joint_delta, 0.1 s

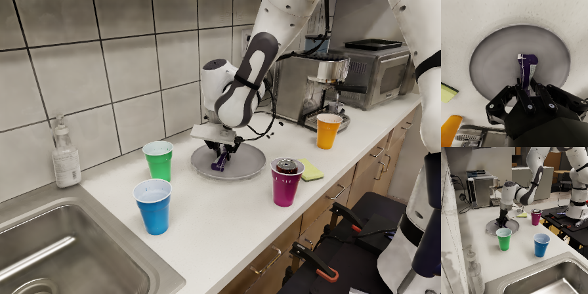R joints -10 37 0 -114 -32 156 83, 619 -120 156, 10 -23 -97, 91 41 0, 31. Camera 5 545 654, 61 -65 -46, -73 -69 0

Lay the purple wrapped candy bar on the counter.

R498506502507497499497479
